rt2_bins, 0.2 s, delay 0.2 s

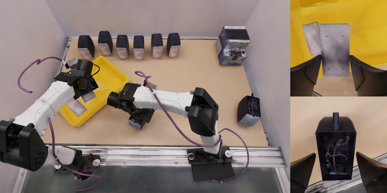R 198 6 98, 38 -25 -89, -53 -85 1, 88. L 319 265 134, 53 33 -78, 51 -86 -1, 60. Camera -117 -5 842, 47 -2 -88, -6 -100 -1

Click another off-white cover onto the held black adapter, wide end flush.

0 144 117 134 145 153 126 0 104 98 136 127 127 91 138
